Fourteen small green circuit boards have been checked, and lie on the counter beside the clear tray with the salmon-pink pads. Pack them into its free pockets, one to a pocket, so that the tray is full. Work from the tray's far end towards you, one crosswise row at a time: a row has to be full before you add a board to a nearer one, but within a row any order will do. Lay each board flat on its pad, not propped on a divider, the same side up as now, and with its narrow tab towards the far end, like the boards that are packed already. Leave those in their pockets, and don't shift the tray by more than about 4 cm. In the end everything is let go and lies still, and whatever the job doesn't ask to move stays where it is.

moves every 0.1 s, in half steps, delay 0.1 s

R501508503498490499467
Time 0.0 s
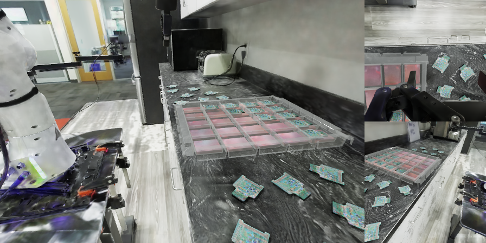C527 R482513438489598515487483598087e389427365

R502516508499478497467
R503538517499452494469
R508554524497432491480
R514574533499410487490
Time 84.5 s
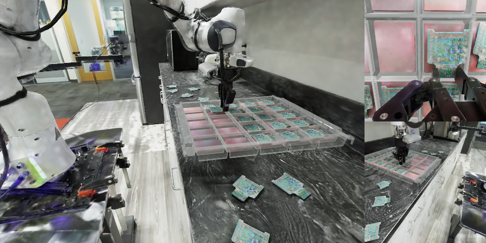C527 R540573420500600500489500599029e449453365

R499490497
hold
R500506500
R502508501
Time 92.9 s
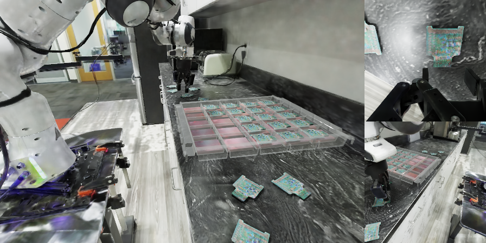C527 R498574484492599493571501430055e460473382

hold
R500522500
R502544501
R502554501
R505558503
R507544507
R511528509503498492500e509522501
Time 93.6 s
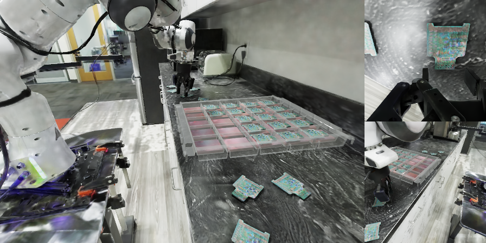C527 R496579483489599492571502429055e461475382

R511516509501498491500e508516498
R511508509503500492500
R507506507502502494500
R508504505502502494500
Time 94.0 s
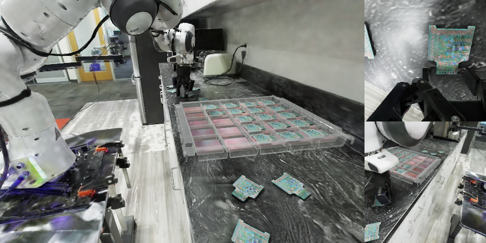C527 R496581483490599492572502431055e462477382

R509504504502504494500
R508506505502504494500
R507506504501504496460
R504506505501504496460
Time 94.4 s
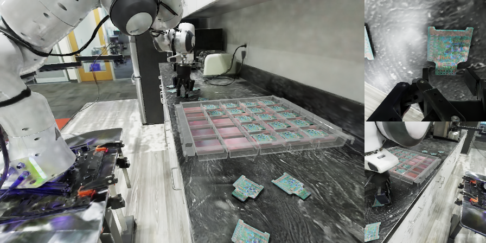C527 R497581483491599492572501431053e462477382

R502504504501502498460e510516492
R502500504501502498460e508514491
R500502500500502500467
R499502497500502500471
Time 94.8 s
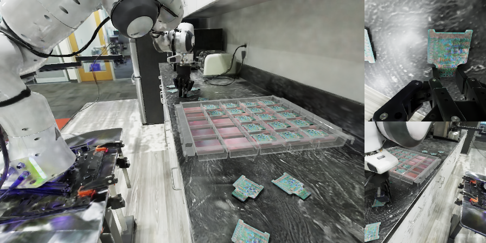C527 R497581484492599493572501430029e463478381

R501474496500502500471
R501448496498500499471
R504428483498512499490
R510418471496522499490
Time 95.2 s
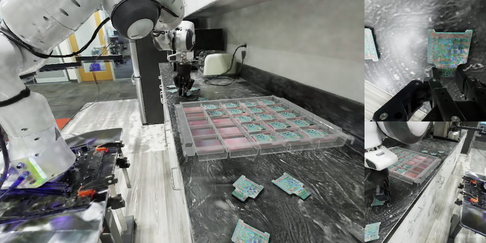C527 R497578485492600495571502430029e463478380

R521428439496548499490
R528442413494568501490
R534464383493590500490
R537480367494604501490
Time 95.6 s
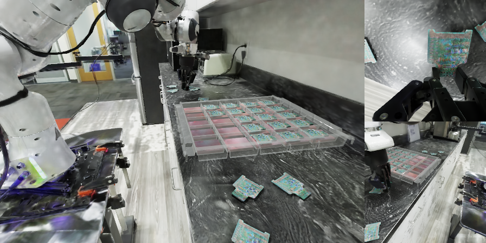C527 R503568477489599497547502412029e462473372

R536490361496614499490
R537494359497618498490
R536494358495620497490
R537494359495622497490
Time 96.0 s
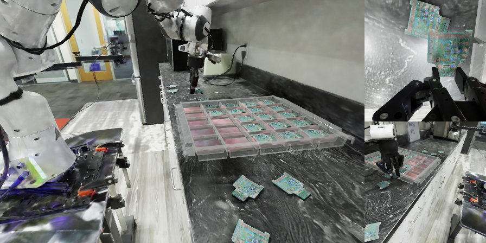C527 R511568457487599504489503401029e459466357

R537494359492622497490
R540492359492624497490
R542492360492624497490
R544490361492624497490
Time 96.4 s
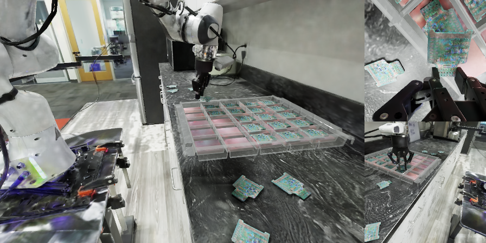C527 R517568441489599510439501421029e454460348

R545490359491622496490e420414502
R545488359491622496490e421418515
R547486359492624495490
R547482359492624495490
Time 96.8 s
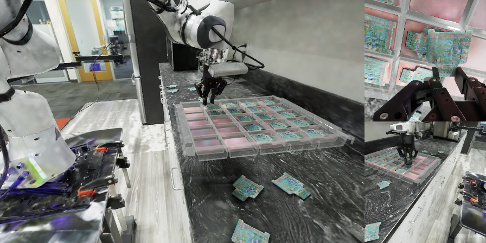C527 R526569419495599514402498480029e445452343

R547482359492624495490
R547482359491624496490
R548480362492624497490
R549480364493624496490
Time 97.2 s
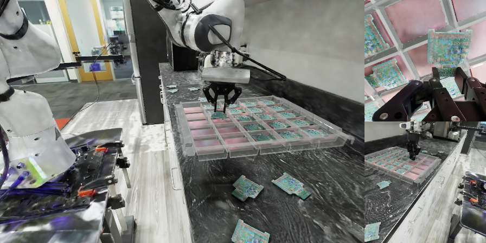C527 R534569398502599512409497542029e440447343

R549480367493624496490
R550482370493622496490
R546486382496614495490
R548490395496604495490
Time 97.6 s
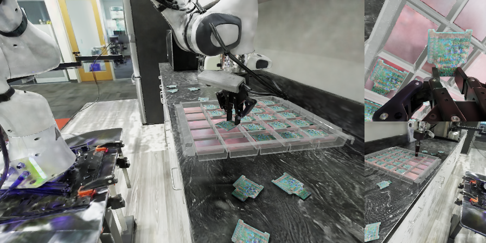C527 R540570380507599507444498583029e438446343

R539496423496582495490e506496528
R532502444498562496490e508500527
R523496472498538496490
R518490490499522497490
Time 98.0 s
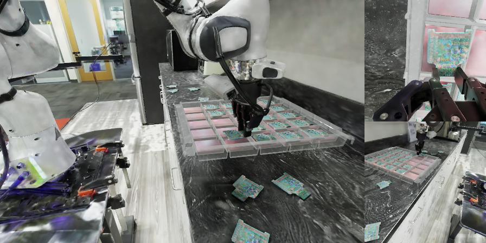C527 R545573367510600502484500599029e440446345

R516486498499512497490
R514484500501508496490
R513486499499506497490
R511486498
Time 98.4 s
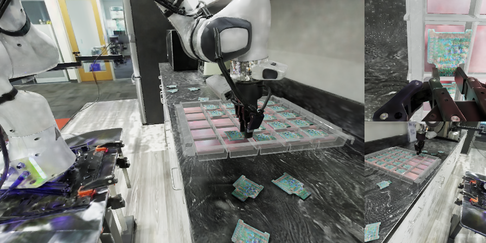C527 R545573367510600501487500599029e440447346

R508486498
R503488499
R498492499
R497494498
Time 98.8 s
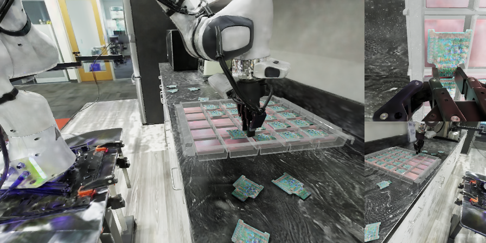C527 R547572367511599501489500599029e440447347

R495496497
R494498498
R494500498
R493502500
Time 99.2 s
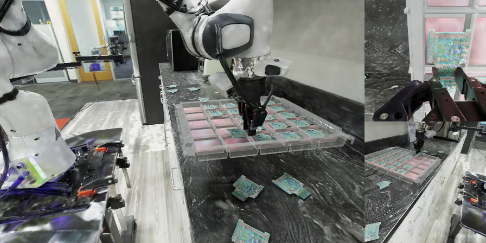C527 R547571367511599501489500599029e440446347

R493502500
R494502498
R496500499
hold
hold
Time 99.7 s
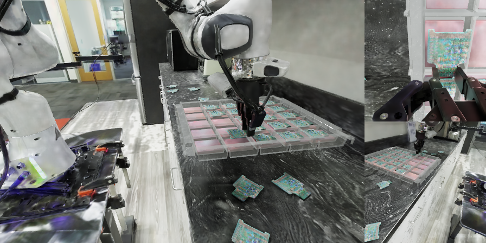C527 R546571367511599501489500599029e440446347

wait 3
R498518499
R497534498498498499490
R497542498
R502544501498498499490
R507534504
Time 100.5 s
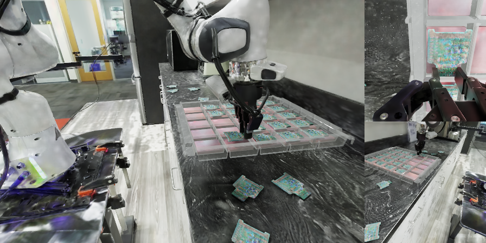C527 R544574366510600500489501599029e440446347

R513526506
R516518505
R517516504
R518514502
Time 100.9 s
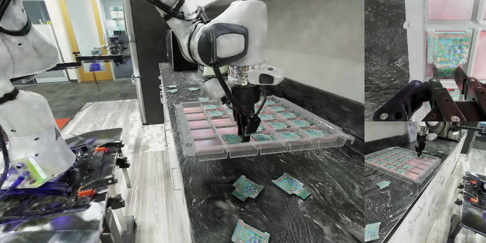C527 R543576366509600500489501599029e441447347

R518514502
R515514503
R512510503
R511506502500500500514
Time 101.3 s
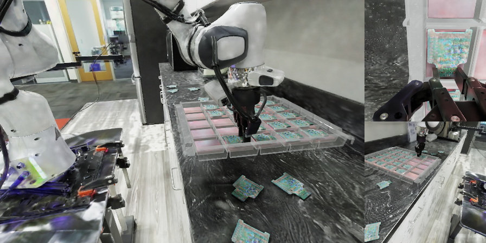C527 R545578366511599500488501599029e441447347

R509500501500500500507
R506496499500500500507
R501496498
R496476499
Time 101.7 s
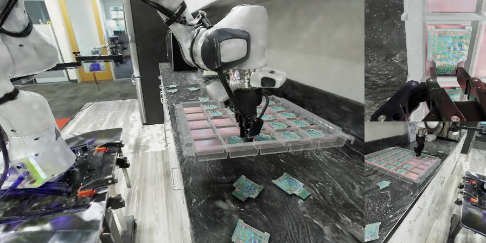C527 R546578367511599500488501599036e442448347

R491456499
R491442499
R493428500
R495434485501510503519
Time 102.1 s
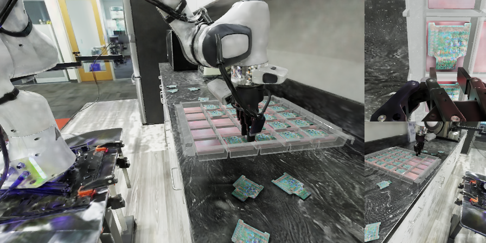C527 R547575367512599499489502599036e442448347

R494446470502518504519
R500466435502542504517
R508482407504560505507
R519490376504582505500
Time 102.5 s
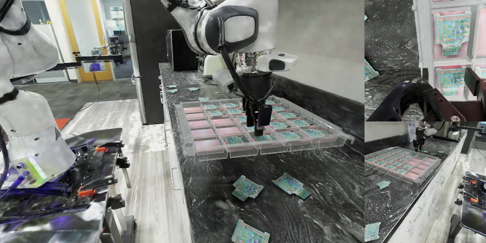C527 R550568359512599497505502600055e440446347

R529494358505594503500
R539500353506604502500
R545508355508606503500
R546522372508600503500
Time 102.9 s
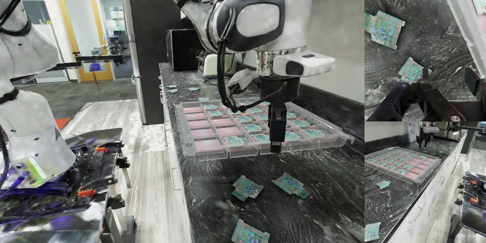C527 R554566337511599492547502588055e441448344

R546532387508592503500e559562486
R538542420508572503500e556560491
R531546446507554504500
R520534477507532504500
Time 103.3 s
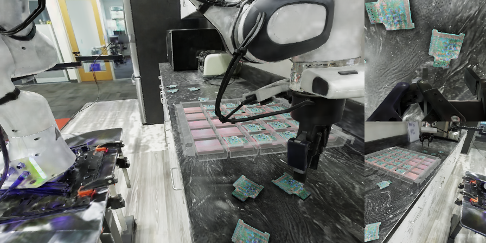C527 R560570318507599489581501559055e448455342

R511522498505518503500
R503508507505508503500
R496500509505506503500
R495498508505504503500
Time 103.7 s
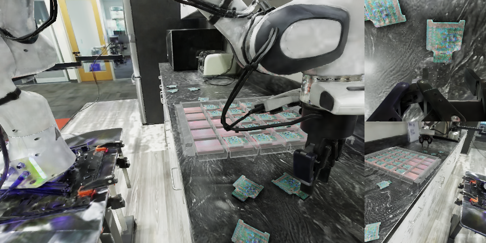C527 R563573315506599488586500551055e451459341

R493500507507504504500
R491500506505502503500
R495502504
R496502502
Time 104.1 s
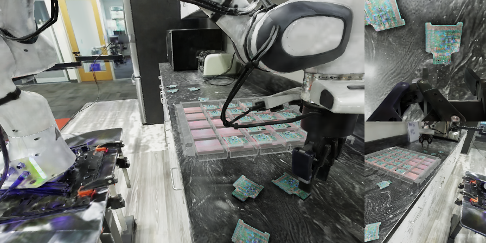C527 R562573316505599490587501549055e451459341

hold
hold
hold
R500524500
R503546499
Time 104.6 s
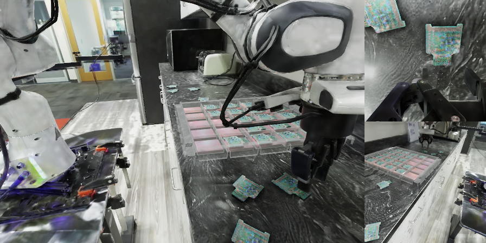C527 R562573316504599491587501549055e452460341

R503554499
R508554498
R511536498
R511518498
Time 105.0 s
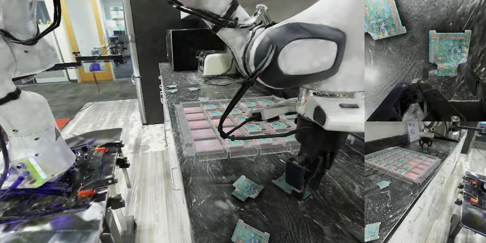C527 R560580317502600492587502549055e453462341

R511504498
R509498497498498496500
R509498497
R509498497
R508500496
R507500497
R507500497498498496460
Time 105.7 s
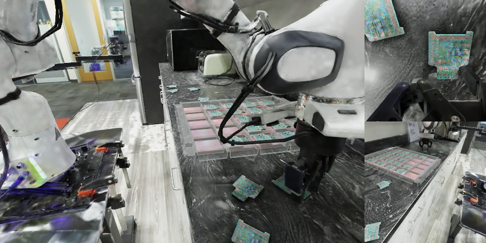C527 R561582317503600492587502549055e454463340

R504500498498498496460
R501500498499498497460
R498500499498498499460
R497500498498500499467
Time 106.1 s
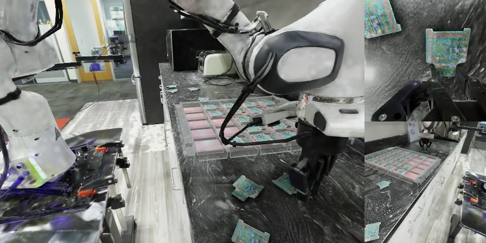C527 R562581316505600491587500550031e454463341

R496500499500500500471
R494474501500500500471
R494448501500500500471
R489424517499492502490
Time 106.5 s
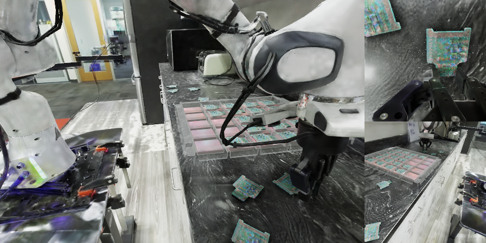C527 R562581316505599491587500550029e454463341

R484408535501484503490
R468416575501468503490
R454430606499452504490
R439454640499436504490
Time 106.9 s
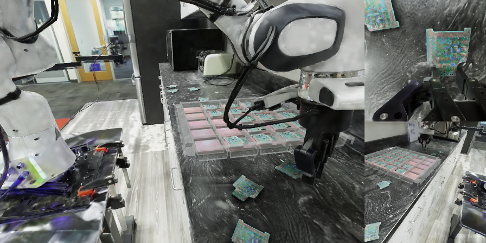C527 R563571324508599492579499561029e450457343

R433470660499424504490
R431480667499418502490
R431484667497416501490
R433486664498414499490
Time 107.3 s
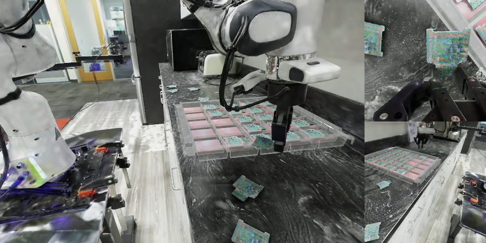C527 R556569350509600496548500588029e445450348

R434486662498414499490
R440492645497420498490e465466539
R448496631497428498490e473474537
R458504597497444498490
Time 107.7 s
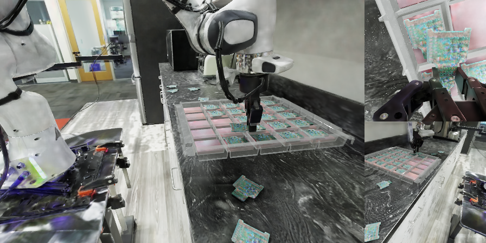C527 R548570375510599500507500600029e442447353

R470508571499458497490
R484500532499476497490
R493494507499488497490
R498488496499494497490
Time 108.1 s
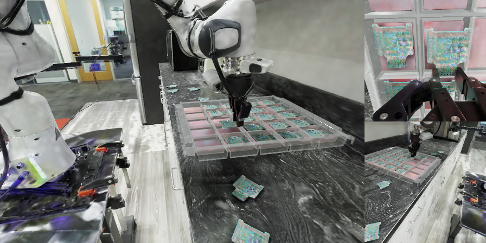C527 R544573385510599501491500600029e441446356

R502486494
R502484494
R502484494
R499486494
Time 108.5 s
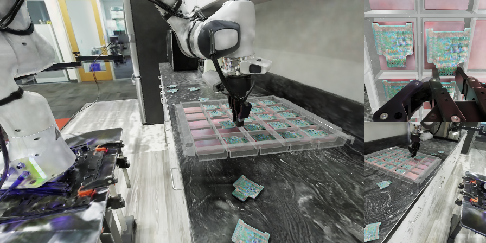C527 R544573385511599502489500599029e441446356

R498488496
R496492499
R496496499
hold
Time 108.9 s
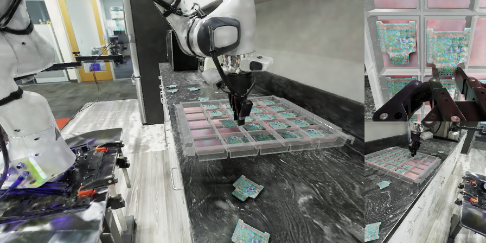C527 R545571384512599501489500599029e440445356

hold
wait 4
R501518503499504502490
R499536502498506503490
R499544502498506503490
